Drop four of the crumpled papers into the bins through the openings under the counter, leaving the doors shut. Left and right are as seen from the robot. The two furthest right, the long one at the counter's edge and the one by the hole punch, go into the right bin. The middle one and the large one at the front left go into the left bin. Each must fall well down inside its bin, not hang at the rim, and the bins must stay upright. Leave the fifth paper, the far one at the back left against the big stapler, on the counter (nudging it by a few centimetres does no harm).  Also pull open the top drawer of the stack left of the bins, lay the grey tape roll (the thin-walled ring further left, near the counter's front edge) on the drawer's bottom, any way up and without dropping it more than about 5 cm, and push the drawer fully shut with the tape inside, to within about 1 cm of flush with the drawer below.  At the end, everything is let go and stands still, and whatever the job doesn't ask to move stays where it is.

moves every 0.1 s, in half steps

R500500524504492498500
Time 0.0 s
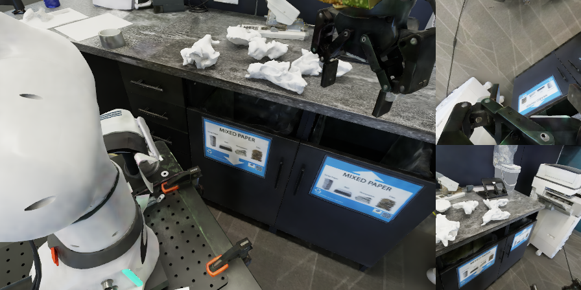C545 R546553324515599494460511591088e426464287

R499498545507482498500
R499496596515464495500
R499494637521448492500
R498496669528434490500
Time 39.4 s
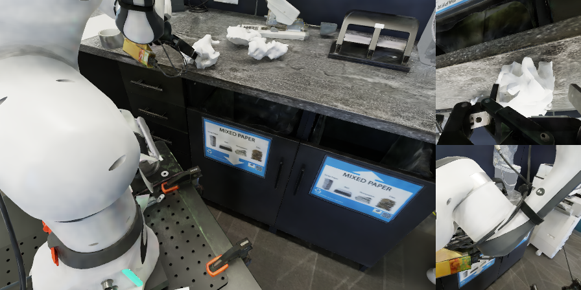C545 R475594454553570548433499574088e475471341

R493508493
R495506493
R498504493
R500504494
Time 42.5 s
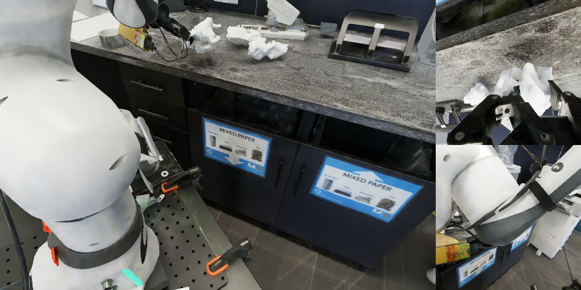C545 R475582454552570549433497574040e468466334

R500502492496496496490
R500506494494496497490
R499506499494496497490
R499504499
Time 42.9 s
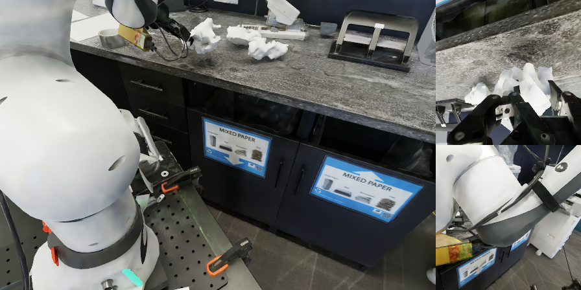C545 R475583453552570548432499574040e468465334

hold
hold
hold
hold
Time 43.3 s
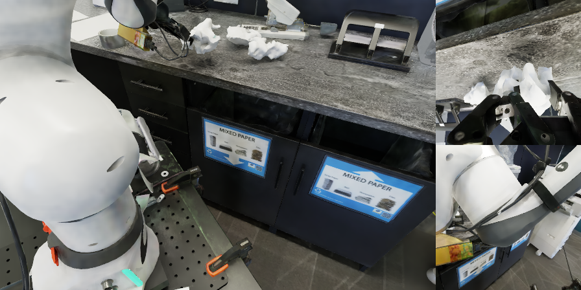C545 R475583453552571548432500573039e468465333

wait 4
R509504481500504500490
R518508460499506501490
R536512413499510501490
R549510375499512504490
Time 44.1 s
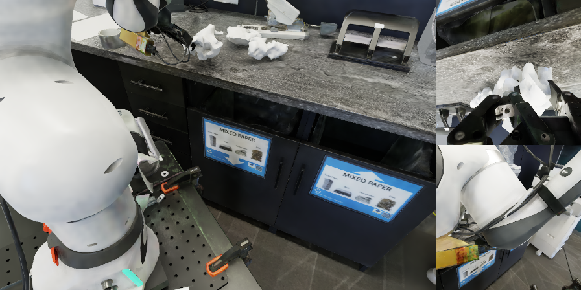C545 R478586448552573545433502575039e467464332

R559508343500514506490
R568504324502518504490
R572514320500516503490
R573526323499514504490
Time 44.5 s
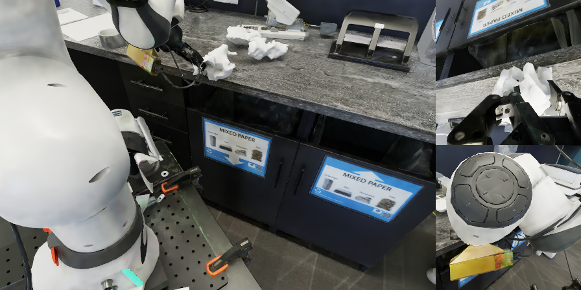C545 R487592425552576538438503579039e461460322

R571552340495506506490
R568576354492500509490
R557588387491496510490
R546594414491494513490
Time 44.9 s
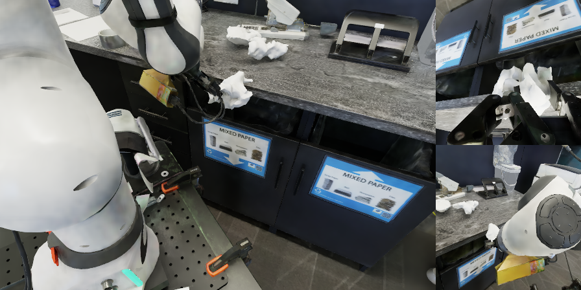C545 R499602404552579533438508578039e461460319

R533598440489492515490
R528602455491492516490
R540618471492490512490
R557632485492490506490
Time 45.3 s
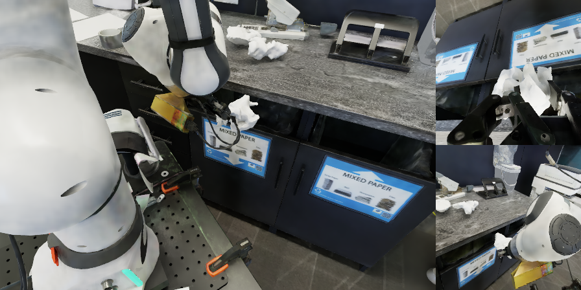C545 R505616395548582531434511574039e474464324

R571632526501492496490
R575626563508494488490
R571604603517496478490
R565584627524498473490
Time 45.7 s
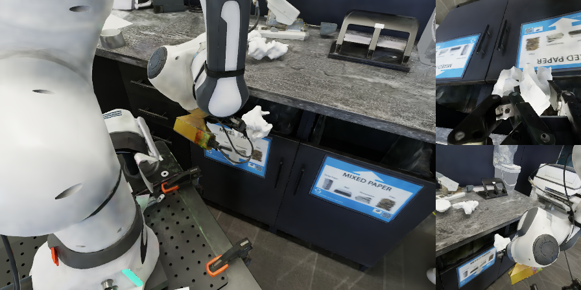C545 R517630401555576534432517572039e493475334

R560566642530498467490
R555554650534498466490
R552550653534498463490
R557548652534498463490
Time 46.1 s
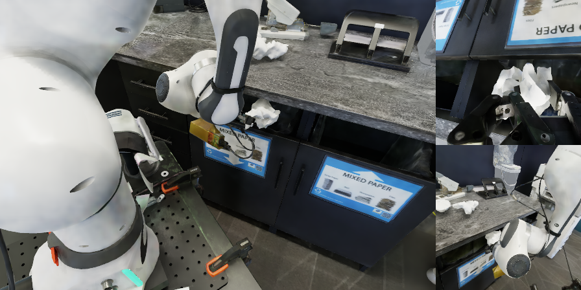C545 R526635421568558544436520574039e503490345

R558550647532498465490
R560550644532498465490
R551546619527498470490
R538540597522496476490e485598570
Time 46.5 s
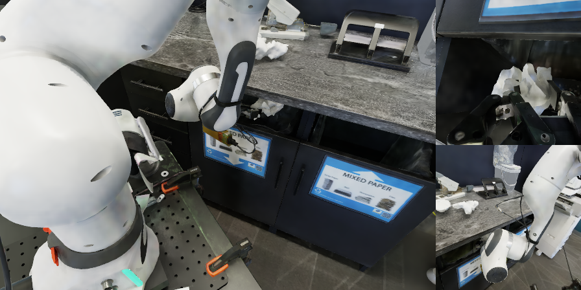C545 R535640439577539550440522577039e506506356

R523530564516496485490e481564550
R512516543512496492490
R503504530510494495490
R500498521508494497490
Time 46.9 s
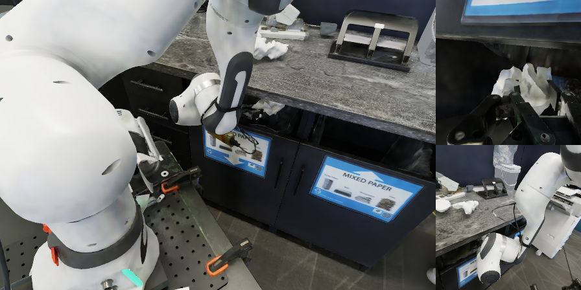C545 R537643443579535550441522578039e505513360

R499496516508494497490
R498498514507494498490
R496498513507494498490
R496500510
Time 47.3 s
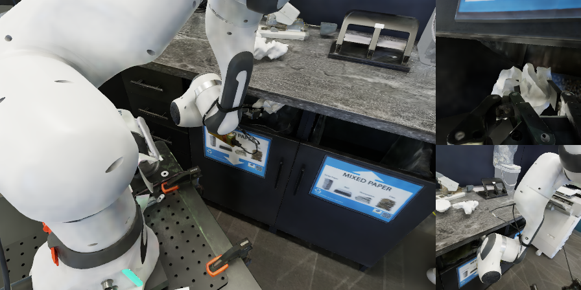C545 R537643445578533553439520577039e504513361

R497500506
hold
hold
hold
